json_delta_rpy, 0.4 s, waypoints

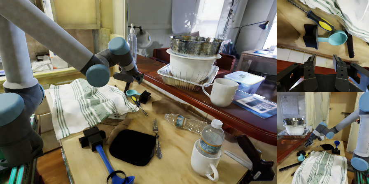R 569 33 146, 55 33 -77, -48 88 2, 38. Camera 117 -603 472, 53 71 -45, 81 -58 4

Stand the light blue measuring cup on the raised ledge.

{"arm": {"position": {"x": 49.7, "y": -27.4, "z": -72.1}, "rotation": {"roll": 5.6, "pitch": 4.2, "yaw": 0.9}, "grip": 0.80}}
